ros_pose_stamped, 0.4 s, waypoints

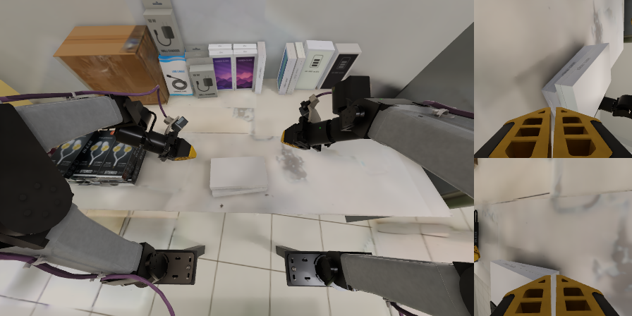R 345 -134 115, 29 62 -73, 1 -76 -64, 0. L 305 151 91, -4 -80 -60, -14 -59 79, 0. Camera 84 3 525, 43 2 -90, 1 -100 -2
right_pose: {position: {x: 0.3448, y: -0.1344, z: 0.1146}, orientation: {x: -0.929, y: 0.047, z: -0.137, w: 0.340}}
right_gripper: {position: 0.0000}
left_pose: {position: {x: 0.3053, y: 0.1512, z: 0.0908}, orientation: {x: 0.892, y: -0.070, z: 0.015, w: 0.447}}
left_gripper: {position: 0.0000}

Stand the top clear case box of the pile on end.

right_pose: {position: {x: 0.2809, y: -0.1137, z: 0.1016}, orientation: {x: -0.907, y: 0.055, z: -0.001, w: 0.418}}
left_pose: {position: {x: 0.2859, y: 0.1353, z: 0.0896}, orientation: {x: 0.891, y: 0.037, z: -0.008, w: 0.452}}
